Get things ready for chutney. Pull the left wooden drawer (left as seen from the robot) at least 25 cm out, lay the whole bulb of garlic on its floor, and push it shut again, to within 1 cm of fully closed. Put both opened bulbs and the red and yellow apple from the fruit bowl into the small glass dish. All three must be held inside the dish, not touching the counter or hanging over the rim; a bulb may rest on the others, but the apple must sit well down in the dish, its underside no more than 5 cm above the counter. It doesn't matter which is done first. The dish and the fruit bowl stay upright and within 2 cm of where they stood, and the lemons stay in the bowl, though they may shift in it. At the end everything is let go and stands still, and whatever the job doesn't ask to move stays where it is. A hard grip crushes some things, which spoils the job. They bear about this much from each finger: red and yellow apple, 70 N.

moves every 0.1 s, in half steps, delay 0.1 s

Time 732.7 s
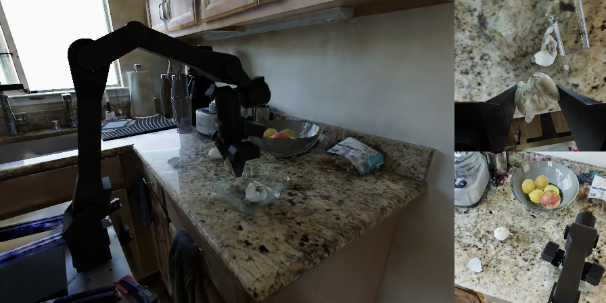C522 R500572388508600504535501406046

R504568503
R502560502
R502546500
R500534500
R500530500
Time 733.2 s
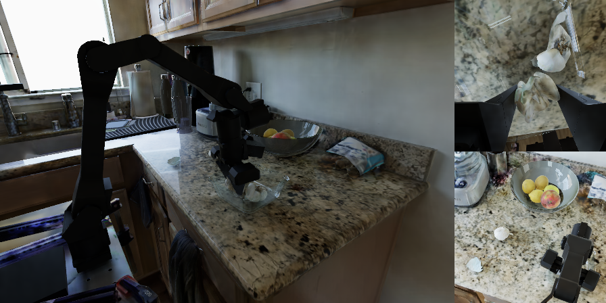C522 R500585388508600504535501406046

R500518500500500500514
R500508500500500500513
R500502500500500500508
hold
hold
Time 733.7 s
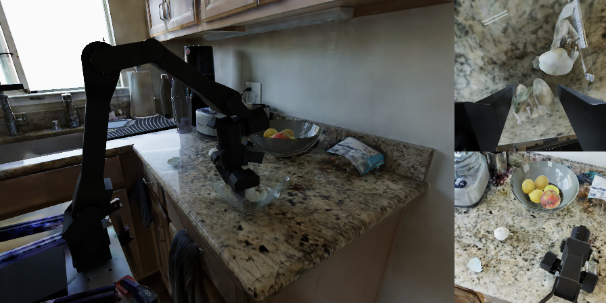C522 R500588388508600504535501406058

hold
hold
R500480500
R500460500
R500436500
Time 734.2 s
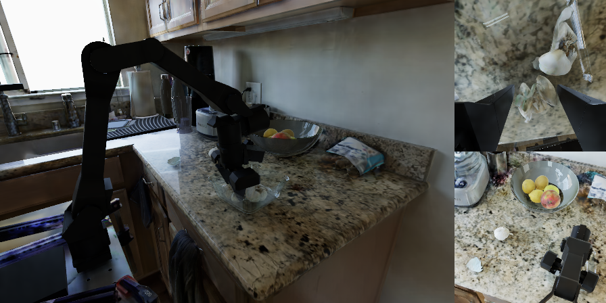C522 R500586388508600504535501406058

R498424500
R512408521504496493500
R522400541503490484500
R546422575506484473509
R560450596509480465509
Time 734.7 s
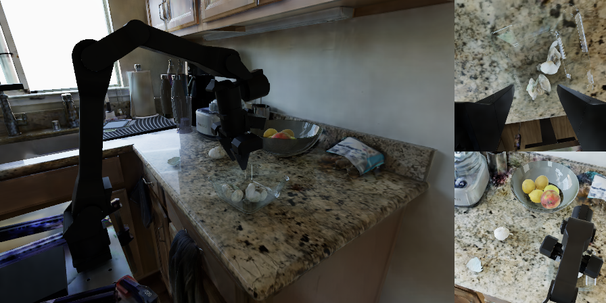C522 R505563396517598507540499409062

R567468608512480462512
R567466610512482462506
R567468608512486462510
R567468608514488462506
R569476608516490464510
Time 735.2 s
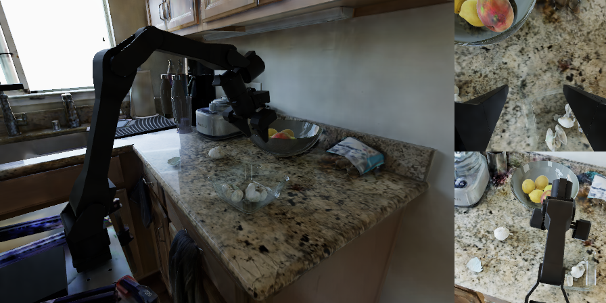C522 R520558421543588520552494415077

R567482610515492466506
R567494610516494471500
R565498610518496473500
R561508601515496477500
R556512593515496479500
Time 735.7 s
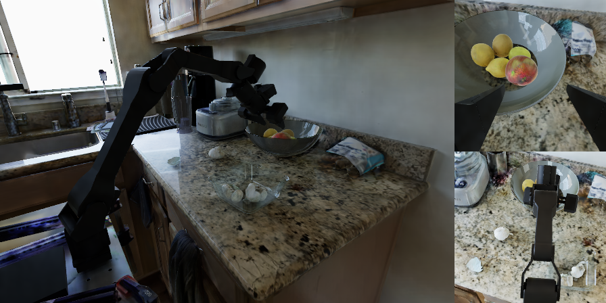C522 R539557451564568535555492417085

R541510568512498484500
R529506547506500489500
R514500523503500495500
R507498508
hold
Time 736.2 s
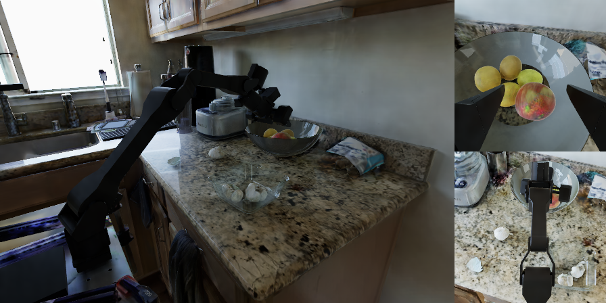C522 R545560462569561540555492417085

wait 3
R503516496498504502500
R501532496494508501500
R503538496493508503500
R505538497495506503500
R505532497495504503500
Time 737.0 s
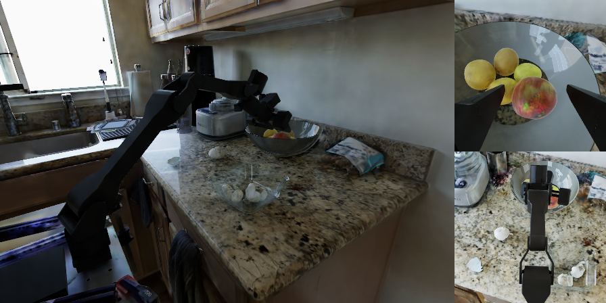C522 R545566461570563535552489415085

R505530497495502503500
R504530499495500505500
R504524501
R502516500500500502492
R500508500500500502492
